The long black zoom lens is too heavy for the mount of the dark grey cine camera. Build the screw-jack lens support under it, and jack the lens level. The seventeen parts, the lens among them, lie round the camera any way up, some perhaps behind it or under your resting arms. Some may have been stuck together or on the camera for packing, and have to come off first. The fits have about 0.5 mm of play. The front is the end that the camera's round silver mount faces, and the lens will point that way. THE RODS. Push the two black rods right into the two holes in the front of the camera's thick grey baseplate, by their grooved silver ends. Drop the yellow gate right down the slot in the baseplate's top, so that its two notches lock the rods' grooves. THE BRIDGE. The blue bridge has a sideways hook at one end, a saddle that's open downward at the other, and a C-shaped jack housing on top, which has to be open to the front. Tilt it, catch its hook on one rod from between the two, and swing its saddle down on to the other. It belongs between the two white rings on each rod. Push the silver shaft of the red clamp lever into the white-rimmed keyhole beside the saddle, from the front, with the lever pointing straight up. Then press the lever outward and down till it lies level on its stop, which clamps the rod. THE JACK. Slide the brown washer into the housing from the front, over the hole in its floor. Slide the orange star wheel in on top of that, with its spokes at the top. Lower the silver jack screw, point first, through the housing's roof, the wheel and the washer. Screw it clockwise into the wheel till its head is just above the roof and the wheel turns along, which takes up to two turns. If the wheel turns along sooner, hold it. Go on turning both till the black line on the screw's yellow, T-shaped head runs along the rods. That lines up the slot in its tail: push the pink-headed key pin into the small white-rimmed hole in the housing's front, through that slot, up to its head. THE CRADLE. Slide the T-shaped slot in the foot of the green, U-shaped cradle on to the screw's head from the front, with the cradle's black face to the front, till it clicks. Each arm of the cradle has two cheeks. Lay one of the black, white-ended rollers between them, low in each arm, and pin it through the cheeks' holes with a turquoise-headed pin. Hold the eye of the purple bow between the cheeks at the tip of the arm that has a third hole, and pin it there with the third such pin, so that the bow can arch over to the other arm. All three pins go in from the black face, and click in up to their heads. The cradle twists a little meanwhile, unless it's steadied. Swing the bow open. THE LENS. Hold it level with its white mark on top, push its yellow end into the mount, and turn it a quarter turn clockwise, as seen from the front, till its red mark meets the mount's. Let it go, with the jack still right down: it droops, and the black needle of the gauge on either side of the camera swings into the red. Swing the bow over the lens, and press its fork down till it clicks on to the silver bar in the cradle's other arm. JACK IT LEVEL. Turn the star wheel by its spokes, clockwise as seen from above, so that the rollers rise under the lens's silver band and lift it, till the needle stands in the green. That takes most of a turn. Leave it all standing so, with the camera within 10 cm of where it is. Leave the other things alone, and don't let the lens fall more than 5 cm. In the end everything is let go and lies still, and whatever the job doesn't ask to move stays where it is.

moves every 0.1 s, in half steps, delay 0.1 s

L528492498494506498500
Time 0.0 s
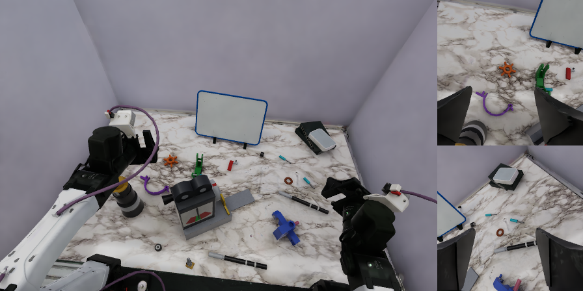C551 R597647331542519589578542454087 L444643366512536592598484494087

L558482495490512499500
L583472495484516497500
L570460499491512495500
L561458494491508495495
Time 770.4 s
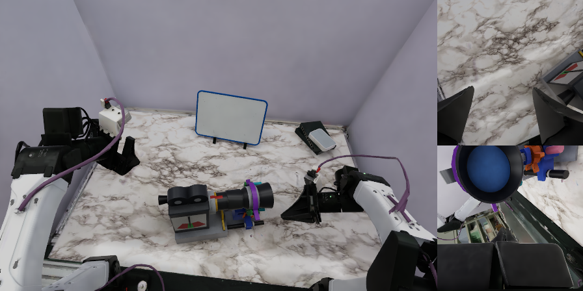C551 R551656315413548512545587479000 L439633350540559570587500450082

R487468473437502461500
R489484476440506456500
R489502482442510450500
R492514487445514447500
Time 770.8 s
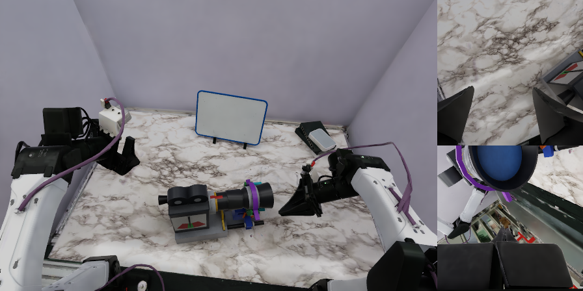C551 R546649313421562500557573462000 L439633350540559570587500450082

R494520492450520445500
R497524497455524442500
R496526499462528440500
R497524503467532439500
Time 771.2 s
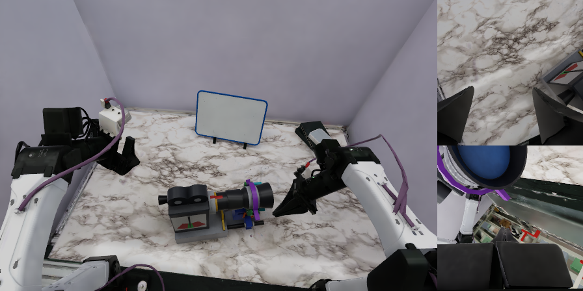C551 R542649312436577492568551448000 L439633350540559570587500450082

R498524506473536439500
R499524510479542439500
R500524513488546439500
R502524515493548441500
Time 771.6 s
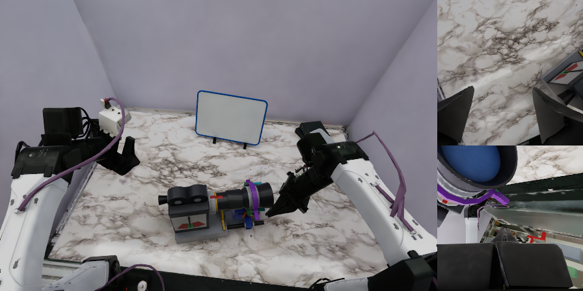C551 R538650311454588491570530435000 L439633350540559570587500450082

R503520518503552444500
R504514522512554449500
R503510524521558454500
R503506530528558458500
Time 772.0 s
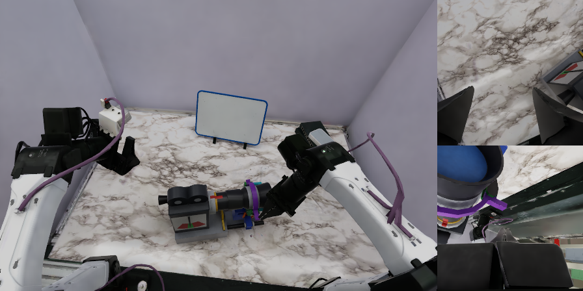C551 R534652310472596496562515423000 L439633350540559570587500450082

R505512537530556465500
R508520540528550471500
R515524540522540477500
R520532536516530482500
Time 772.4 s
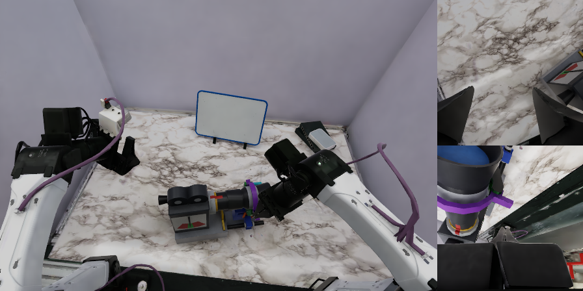C551 R531651312482598510547518414000 L439633350540559570587500450082

R521532532514520483500
R521534527511514485500
R518532524511510487500
R518530522511508487500
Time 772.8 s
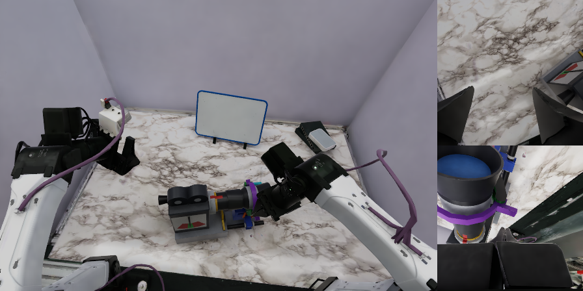C551 R531654314485598513542518411000 L439633350540559570587500450082

R517526520511506487500
R517520518510506488500
R518516516510506488500
R521516515508504488500
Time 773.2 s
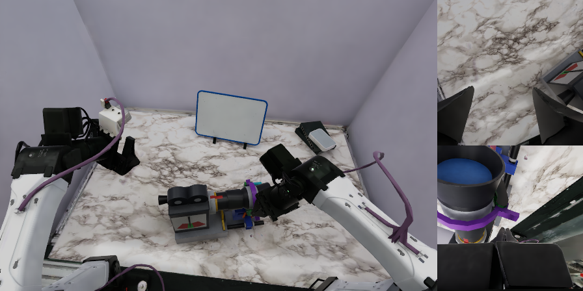C551 R531656314485598514541519411000 L439633350540559570587500450082

R521514515508504488500
R521514515508504488500
R519514512508504488500
R515508511505504491500
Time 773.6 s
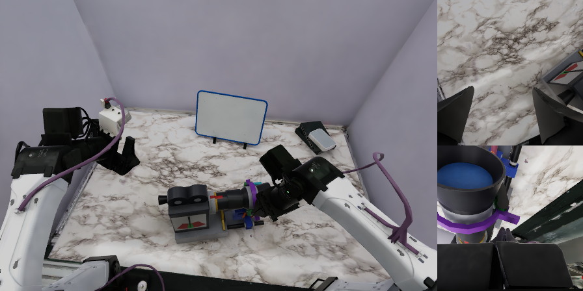C551 R532657315488598516541519411000 L439633350540559570587500450082

R510504507504502493500
R505500506
hold
hold
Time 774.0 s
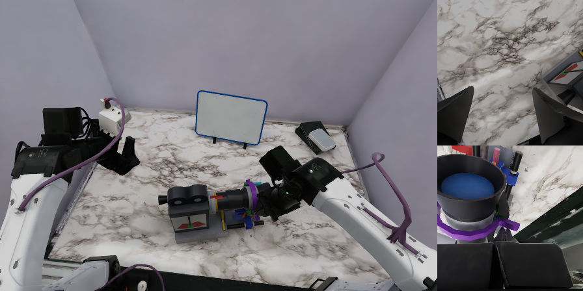C551 R534658316491598518540520411000 L439633350540559570587500450082

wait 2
R497506501
R497512503
R499518502
R502524501
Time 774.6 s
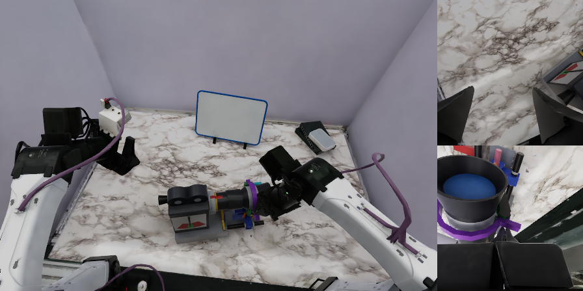C551 R534658317491598519540521411000 L439633350540559570587500450082

R505524497494500498500
R506520495495500496500
R507518492493500496500
R510522488492498493500
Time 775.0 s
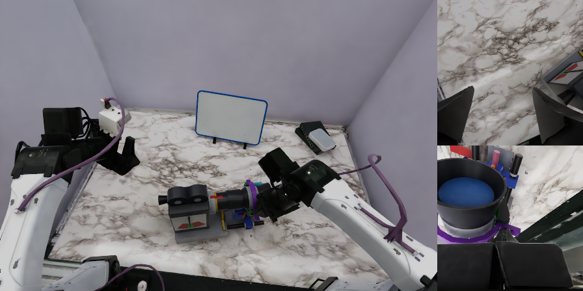C551 R534660316492598518540520411000 L439633350540559570587500450082

R514524488490500491500
R515528486488500490500
R515528486488500490500
R515526486488500490500
R515526486488498490500
R515526486488498490500
R515526486488500490500
R515526486488498490500
R512526487488498490500
R512526487490498491500
R516530484487498488500
R519534481486498485500
R522538477483498482500
R524542476483500482500
R526542477483500482500
R529546475479500479500
R532550472478500476500
R532550472478500476500
R532550472478500476500
R532550472478500476500
R532550472478500476500
R532550472478500476500
R532550472478500476500
R532550472478500476500
R532550472478500476500
R532550472478500476500
R526546470479498481500
R522542469478498483500
R516540469479498485500
R512536468479496487500
R508534469480496492500
R504530468479496493500
R500526466478494495500
R494524467479494500500
R496524467480494498500
R496524467480494498500
R498524468480494498500
R498524468480494498500
R498524468480494498500
R498524468480494498500
R498524468480494496500
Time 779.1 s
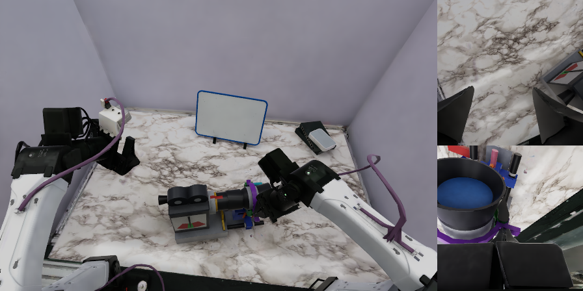C551 R533660316491598516540519411000 L439633350540559570587500450082

R499524468480494496500
R501524471482496497500
R501524471483496495500
R503514478489498496500
R502504486494498498500
R504496493498500499500
R503488497504502501500
R512486495
R522486496
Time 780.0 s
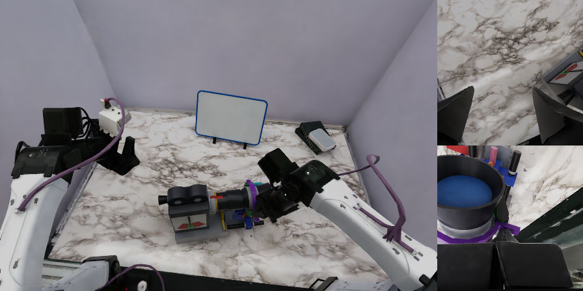C551 R533660315490598516540519410000 L439633350540559570587500450082

R527492494
R528498492
R521504494
R512512495
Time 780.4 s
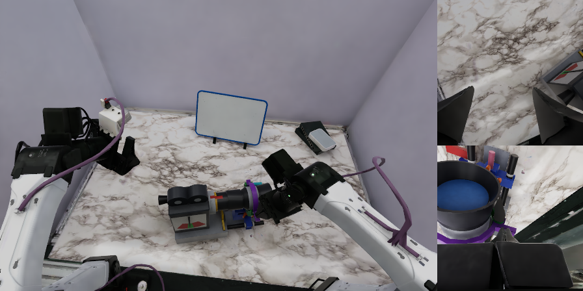C551 R536660314490598517539519410000 L439633350540559570587500450082

R503512497
R497512497
R495512496
R492512498
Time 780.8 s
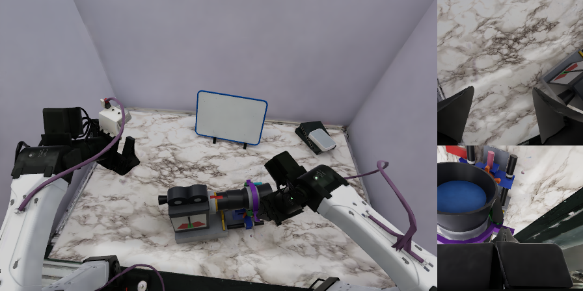C551 R536660314489598518539521410000 L439633350540559570587500450082

R492512498499498497500
R490510499498498499500
R490510499
R488510498497498503500
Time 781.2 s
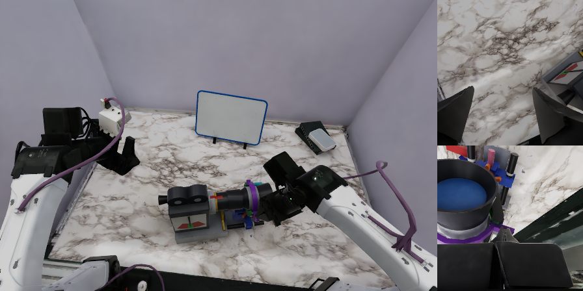C551 R535660314489598518540521411000 L439633350540559570587500450082

R485510500
R484508499498498506500
R484508499
R485510500
R487510500
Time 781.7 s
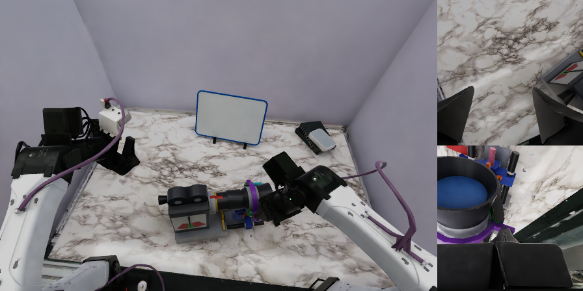C551 R534660314488598519540522411000 L439633350540559570587500450082

R488508498
R487506500
R489502503
R491502503
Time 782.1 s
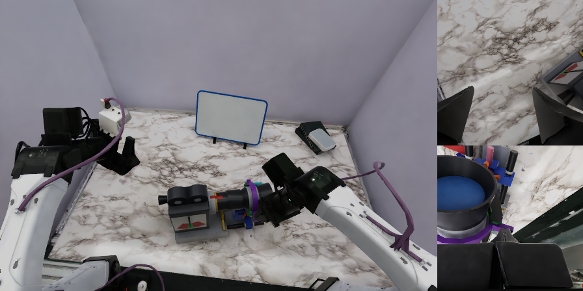C551 R534661314487598518541521411000 L439633350540559570587500450082

R493502502
R495502503
R497502503
R499502502
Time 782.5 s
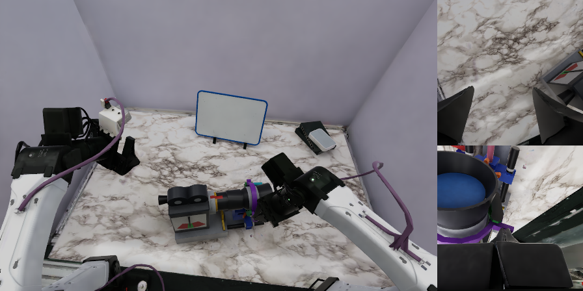C551 R533661314486597517541522411000 L439633350540559570587500450082

R499502502
hold
hold
R504502501
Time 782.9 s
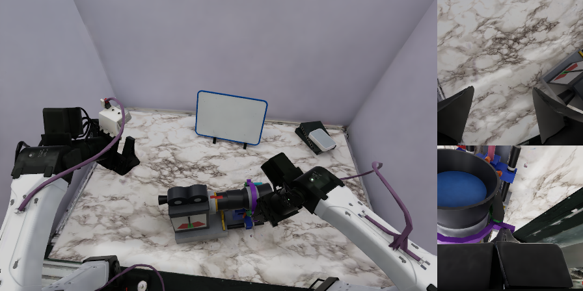C551 R532661314485597517540522411000 L439633350540559570587500450082

R504502501
R506504500499502496500
R511504499498502493500
R513506498499502491500
R518506497497502489500
R520508498496502486500
R524508497497502484500
R524508497497502482500
R526508496497502482500
R524498497498504485500
R523490499500504487500
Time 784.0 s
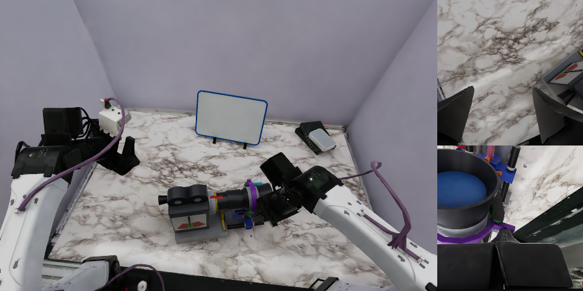C551 R532661314486598517540521411000 L439633350540559570587500450082

R520474502501502490500
R518460503503502490500
R518462502504502493500
R516464501506502495500
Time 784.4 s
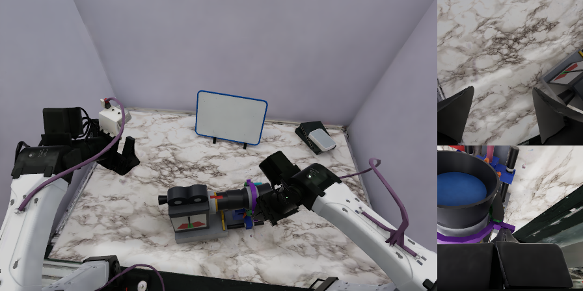C551 R533660314489598515540519410000 L439633350540559570587500450082

R515470498506502495500
R515472500506502495500
R514470502507502498500
R511470504507502498500
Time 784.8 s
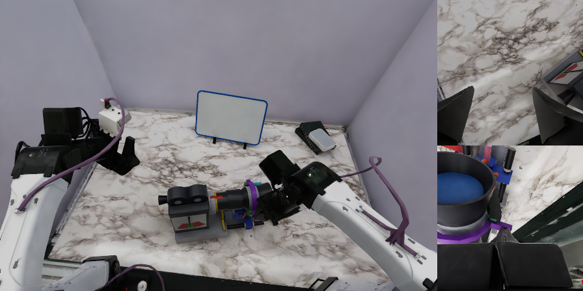C551 R534660313490598514541517410000 L439633350540559570587500450082

R509474505507502498500
R510480503
R508490500
R504494499
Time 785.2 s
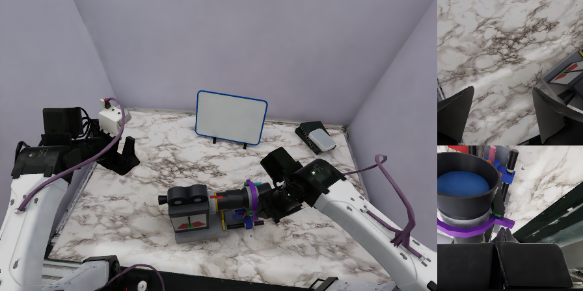C551 R534657314491598517540519411000 L439633350540559570587500450082

R503496499
hold
hold
hold
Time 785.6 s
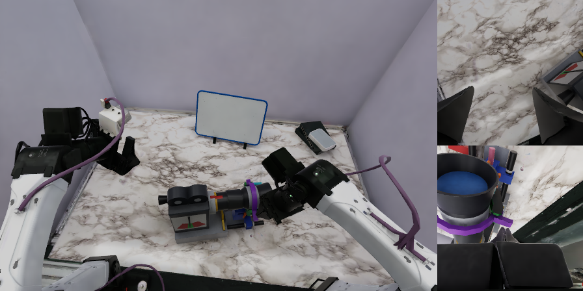C551 R535656314491598517540519411000 L439633350540559570587500450082

hold
R504484489499500502517
R508468475499500502517
R511452464499500502532
R516444457500500500518
R518448449498498499529
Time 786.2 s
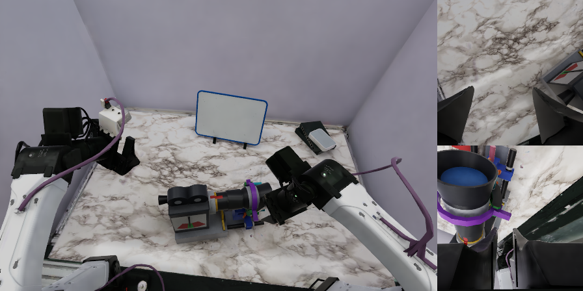C551 R536650311490598519539522411032 L439633350540559570587500450082

R519454447495498496518
R516472461493500496513
R510488474493500496500
R507502485493500496500
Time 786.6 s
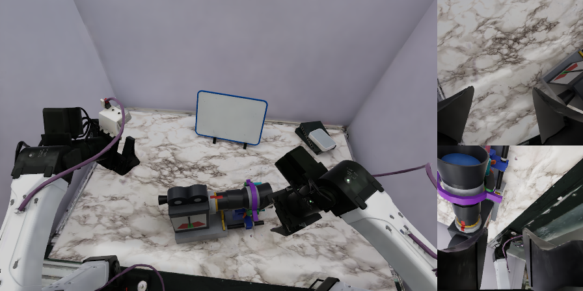C551 R538643306489597520540522411050 L439633350540559570587500450082

R503506490495500496500
R500506494
R499506497
R499504497
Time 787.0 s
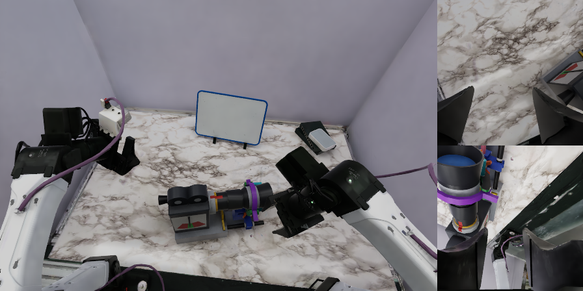C551 R539643305490598518540521411050 L439633350540559570587500450082

R498504499
R498504499
R498504499
R499504502
